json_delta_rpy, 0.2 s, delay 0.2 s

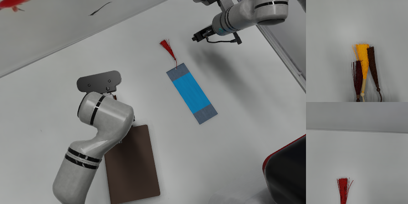R 465 -157 112, 41 3 -91, 8 -100 0, 19. L 355 181 63, 16 -5 -99, -29 -96 0, 21. Camera 169 172 806, 24 -13 -96, -48 -88 0

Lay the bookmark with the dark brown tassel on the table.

{"right": {"grip": 0.31}, "left": {"position": {"x": 4.2, "y": -3.1, "z": -4.2}, "rotation": {"roll": 0.1, "pitch": 0.4, "yaw": 1.8}, "grip": 0.34}}
